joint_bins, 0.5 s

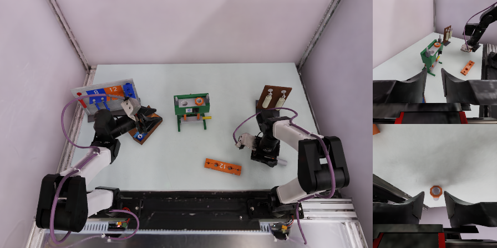R joints 8 87 43 -49 4 -65, 202 -323 31, -4 -7 -100, 96 -29 -1, 56. L joints -5 67 25 41 52 1, 302 144 220, 54 -84 -1, -84 -54 0, 39. Camera -179 16 960, 51 2 -86, 1 -100 -1

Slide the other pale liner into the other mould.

128 129 127 130 128 128 171 128 128 128 128 128 128 116
